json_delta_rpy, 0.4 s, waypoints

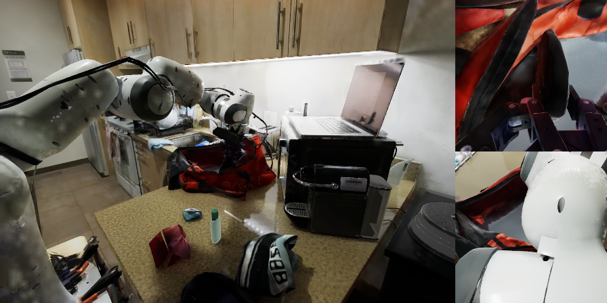R 754 213 128, -5 27 -96, -19 94 28, 32. Camera 93 -515 530, 63 70 -33, 74 -67 -2

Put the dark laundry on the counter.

{"arm": {"position": {"x": -6.8, "y": -1.4, "z": -0.5}, "rotation": {"roll": 0.0, "pitch": 0.2, "yaw": 0.0}, "grip": 0.00}}
